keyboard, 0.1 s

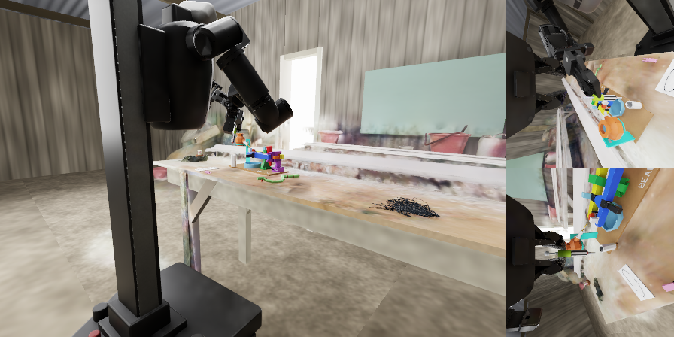R -97 43 1400, -5 52 85, -98 -19 6, 19. L -90 -56 1374, 64 57 -53, 51 20 84, 34. Camera 258, 0 18 98, 100 0 0

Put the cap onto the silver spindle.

R> a2 f3 w2 l2 x14
